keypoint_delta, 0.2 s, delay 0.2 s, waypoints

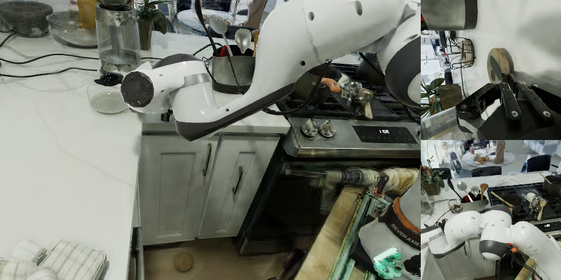R -59 416 692, 14 54 83, -5 84 -54, 12. Camera 445, 9 63 77, 99 -15 0

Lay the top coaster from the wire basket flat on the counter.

R495507508498508496498489508
